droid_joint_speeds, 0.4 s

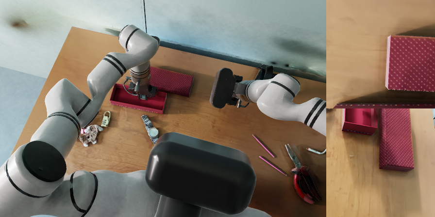R joints 60 87 -143 -83 -124 -54 155, 433 -65 99, 38 25 -89, 92 3 40, 23. L joints -50 -112 91 55 151 93 -206, 374 192 27, 0 0 -100, 7 -100 0, 19. Camera -26 13 1010, 35 10 -93, 27 -96 0

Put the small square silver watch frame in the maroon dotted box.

[0.00, 0.00, 0.00, 0.00, 0.00, 0.00, 0.00, 0.66, -0.07, 0.04, 0.10, -0.24, -0.13, -0.19, 0.01, 0.47]
